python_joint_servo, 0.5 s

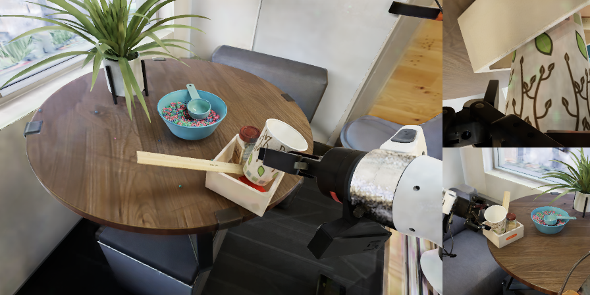R joints -37 -53 74 -155 -16 161 108, 470 175 103, 75 -43 -51, 63 69 34, 88. Camera 423 523 399, 33 -67 -66, -85 -51 10
arm.servo_j([-0.637, -0.922, 1.297, -2.708, -0.286, 2.817, 1.882])
arm.gripper.move(0.088)

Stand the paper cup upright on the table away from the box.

arm.servo_j([-0.706, -0.941, 1.329, -2.712, -0.296, 2.883, 1.897])
